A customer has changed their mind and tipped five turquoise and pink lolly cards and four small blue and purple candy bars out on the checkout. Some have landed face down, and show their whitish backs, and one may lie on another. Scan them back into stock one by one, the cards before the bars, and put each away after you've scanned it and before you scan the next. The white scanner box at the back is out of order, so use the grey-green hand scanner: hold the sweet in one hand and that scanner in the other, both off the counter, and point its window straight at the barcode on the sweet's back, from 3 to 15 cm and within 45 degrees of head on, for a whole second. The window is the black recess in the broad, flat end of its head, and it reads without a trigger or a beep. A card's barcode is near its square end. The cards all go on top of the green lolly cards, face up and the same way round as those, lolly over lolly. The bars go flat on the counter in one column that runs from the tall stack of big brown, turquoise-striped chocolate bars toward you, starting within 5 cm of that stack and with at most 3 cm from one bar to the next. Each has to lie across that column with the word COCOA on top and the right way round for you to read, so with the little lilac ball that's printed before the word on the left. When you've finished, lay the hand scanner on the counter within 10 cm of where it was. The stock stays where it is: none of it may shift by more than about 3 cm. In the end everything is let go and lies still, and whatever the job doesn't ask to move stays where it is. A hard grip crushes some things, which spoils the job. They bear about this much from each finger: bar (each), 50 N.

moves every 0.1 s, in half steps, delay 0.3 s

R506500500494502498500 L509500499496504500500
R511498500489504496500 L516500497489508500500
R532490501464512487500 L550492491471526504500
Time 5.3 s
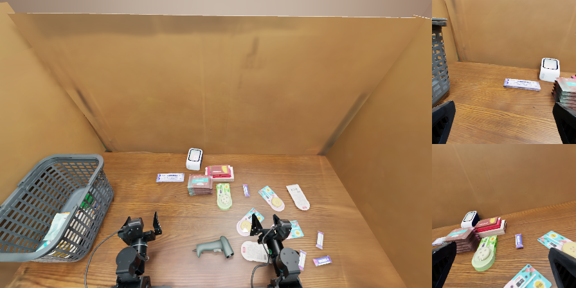C545 R552680322487505599594532510099 L427680323480506598598497520099

R554474503444520477500 L582472486457542507500
R572458507429522474500 L613454484448558513500
R579456510422520473500 L625454485442566517500
R583456512418514478500 L628462483439570522500
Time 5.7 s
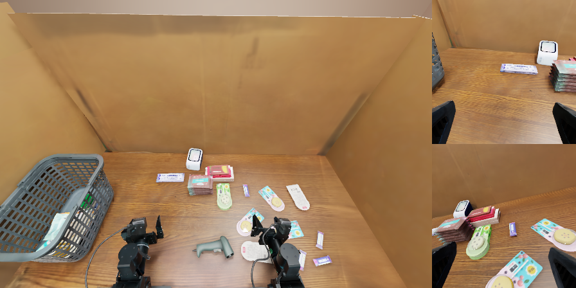C545 R556684322494530595596529497099 L433686321490529595599500510099

R584458514417510482500 L630462484439572522500
R586458517418506491500 L631464485440572525500
R585460519420502498500 L633464485442574523500
R574466519441500499500 L622466488449566522500
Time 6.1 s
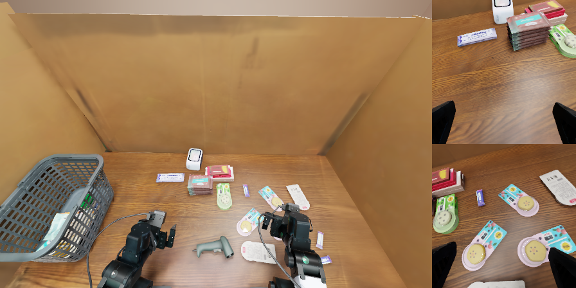C545 R569681321508577563596511474099 L453685316517569571595507470099

R561474518458498499500 L609468489457560518500
R539478510480498497500 L576468496478542507500
R528484510493498495500 L551474502492526499500
R517488506 L525476501500514496500
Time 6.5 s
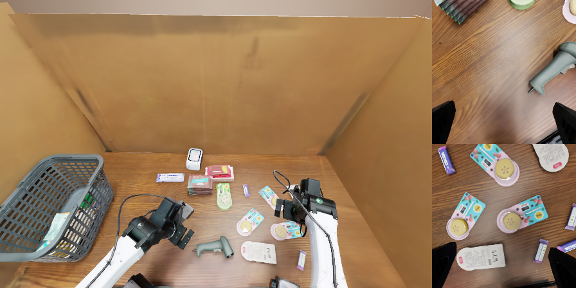C545 R579678322505597523595502469099 L472684312521593529577503437099

R515490506 L518478503504510495500
R514492503 L514480503504508495500
R514494503 L513480505504506495500
R510494502 L513482505504506495500
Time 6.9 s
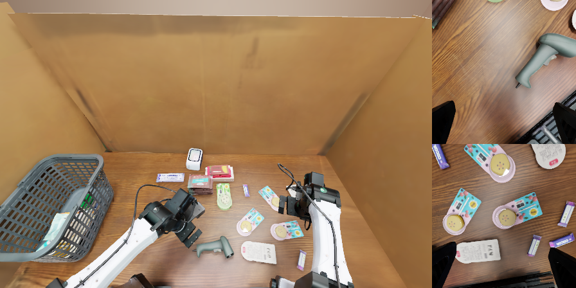C545 R581677323505598520596501471099 L476682311522595522571500430099

R506496502 L511482504506506496500
R504498501 L509486503503504497500
L506490502
L504494501
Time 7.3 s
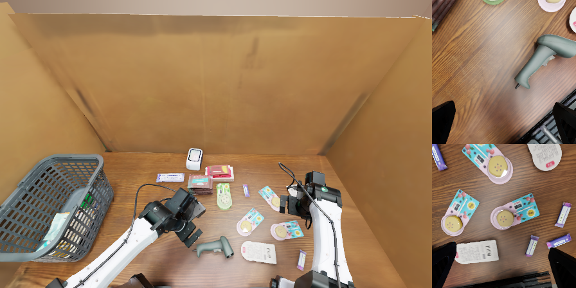C545 R583676324506598520596500471099 L477681312523595522570500429099

hold
hold
hold
R497504497499494497500 L504500501498496495500
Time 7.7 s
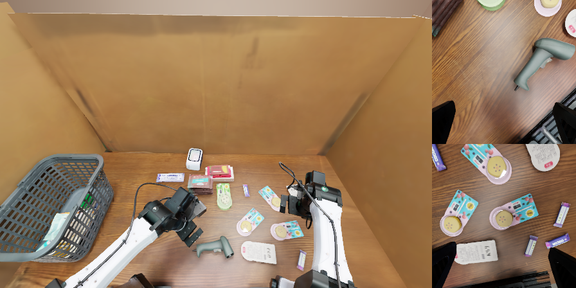C545 R583676324507598520595499470099 L478680312524594523569500428099

R494510493497488497500 L508500503495492490500
R478530479488462491500 L526500512485474471500
R464550465481438487500 L542500520473456452500
R450570450473414481500 L553502524455442438500
R445574446472398479500 L560508518440436431500
R447576442470390478500 L565514514426438428500
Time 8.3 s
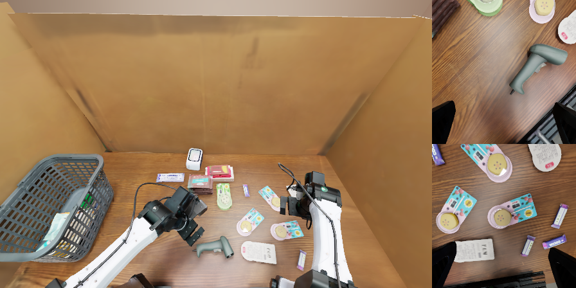C545 R581679321507598516598495483099 L482679314534591523574489433099

R449578441468386477500 L567514508416440426500
R449578441469386476500 L568512506409446430500
R449578441469384476500 L565508503401452433500
R452578440467386475500 L564506505397462438500
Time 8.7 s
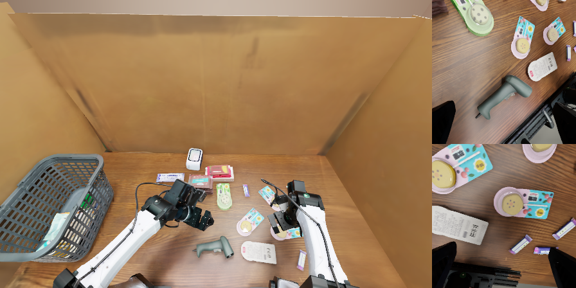C545 R572691313511599505592488536099 L493678321560578515577448464099

R456576439466386477500 L562506506393468443500
R463570444468398477500 L560506505388478450500
R470562448472410479500 L556504504385484453500
R484552462480438484500 L555498508387492460500
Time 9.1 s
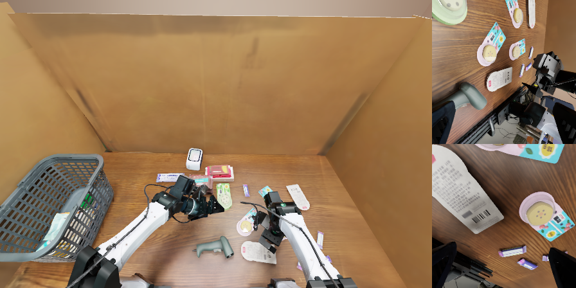C545 R563703305522597498553489584099 L505678326582557501557418507099

R495546473485462488500 L553490507387500466500
R503542480490482492500 L543488505403506475500
R505540481491490495500 L533484502421508483500
R505530481492494497500 L529486490446508491500
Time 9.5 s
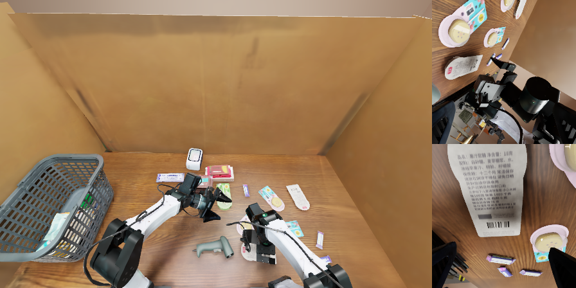C545 R558711300530595499517496598099 L515680330593534483537423551099

R503520480494494498500 L533490485466506494500
R503516482494494498500 L525498486477504498500
R503516482494496498500 L513508488478500502500
R503514482494496498500 L503514492482500504500
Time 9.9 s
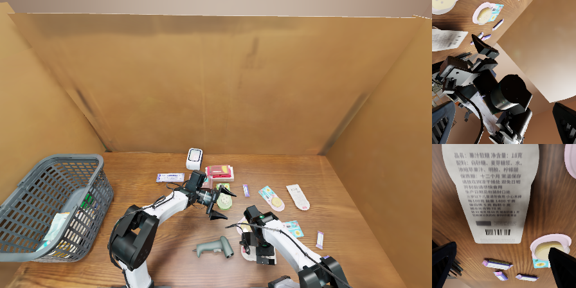C545 R558714300532595498515497599099 L521677331594520474533435568099

R503514482494496498500 L498516493486500503500
R501510485 L496518492488500504500
R500506494 L496518492488500504500
R499502497 L496518492489500502500
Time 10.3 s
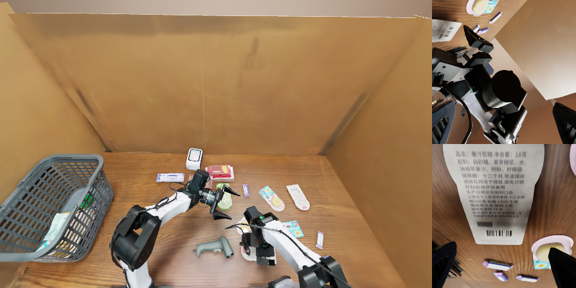C545 R559715299532595497514498599099 L523676331594518472533438571099

L496518492490500503500
L498514495493500502500
L499506497
hold
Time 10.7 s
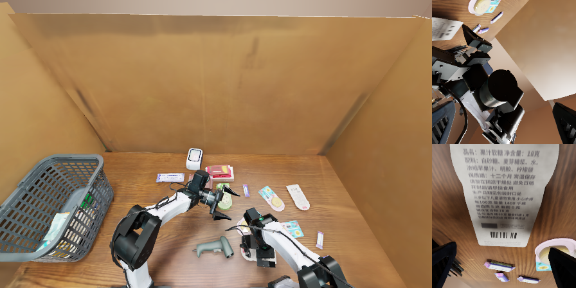C545 R559716298532595497513499599099 L523678330594518472533441573099

hold
hold
hold
R503508499
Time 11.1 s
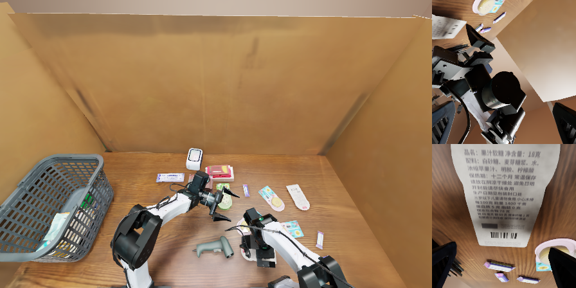C545 R559716298532595497513499599099 L523679330594518472533442574099

R503516497
R506534496
R506548496
R507542494
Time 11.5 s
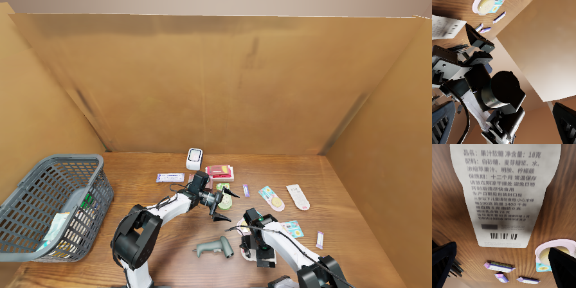C545 R559717298532595497512499599099 L523679330594518472533442574099

R507532494
R504516500
R504506500
hold
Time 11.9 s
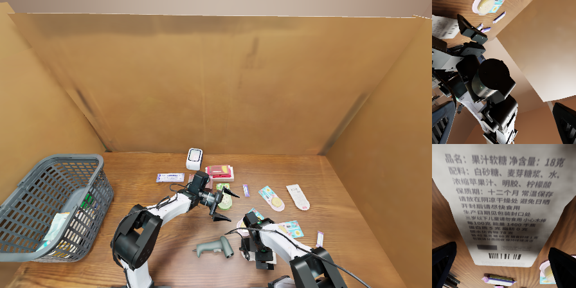C545 R559725297532595497512499599099 L523679330594518472533442574099

hold
R501500503500500500495
R501500503500500500495
R501500503500502500492
R501500503502502501492
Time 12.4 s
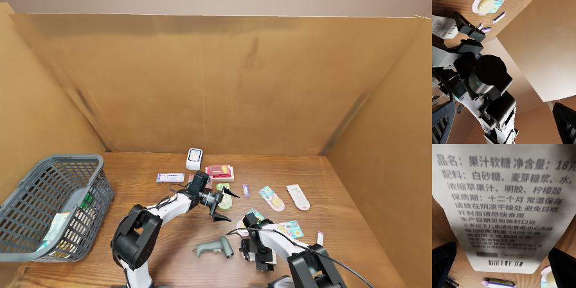C545 R559725297532595497512499599097 L523679330594518472533442574099

R501500503502502501492
R502500501500502500492
R502498501500502500492
R502498501500500500492
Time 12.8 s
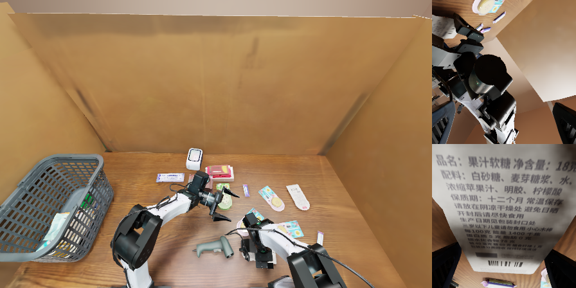C545 R559726297532595497511499599086 L523679330594518472533442574099

R500498500500500500492
R500500500500500500492
R499500502500500500492
R500498500500500500495
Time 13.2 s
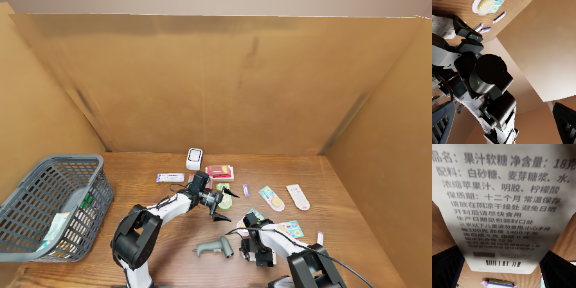C545 R559726297532595497512499599077 L523679330594518472533442574099

R500498500500500500506
hold
hold
hold
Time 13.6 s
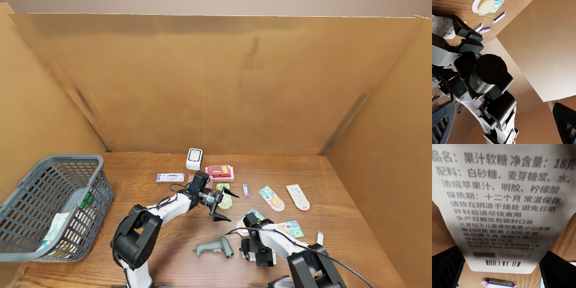C545 R559726297532595497512499599076 L523679330594518472533442574099

hold
R495478513506500502500
R491454524511500504500
R490432528512502507500
R488422527514502509500
R479438533513512528500
R468456541514520548500
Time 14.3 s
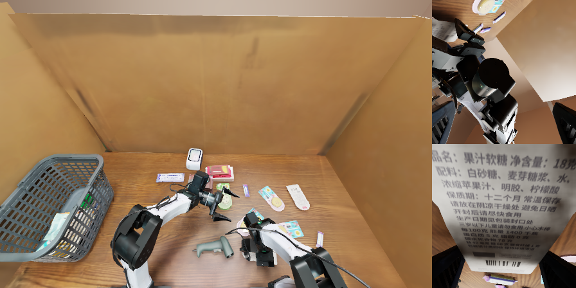C545 R559720298532595498512498599076 L523679330594518472533442574099

R448466549515524576500
R431468549517524594500
R415466556525520605500
R405462561531514612500
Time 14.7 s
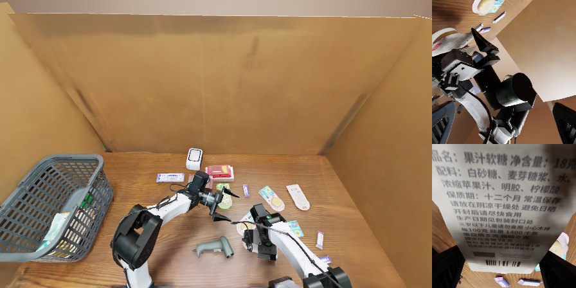C545 R559712303516599501526495597076 L523679330594518472533442574099

R401454561537508614500
R399452554541502613500
R399452548544494610500
R400446546545490608500
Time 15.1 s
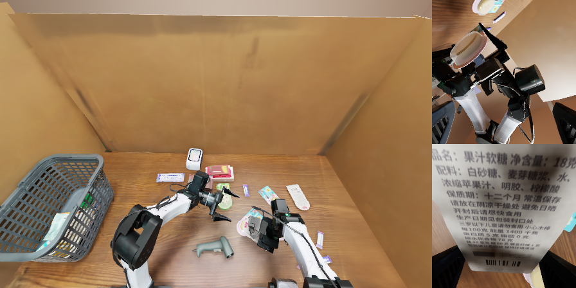C545 R552709313470594519542495591076 L523679330594518472533442574099

R407444538544486600500
R416442526539484591500
R435452502518486573500
R451466482497486554500
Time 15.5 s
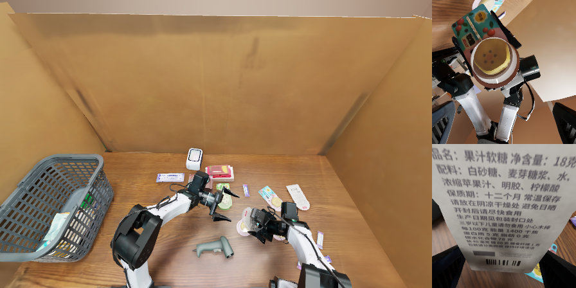C545 R541705326433561543543485589076 L523679330594518472533442574099

R464478476489488536500
R475484482491490524500
R480490484493492519500
R482494485494494515500
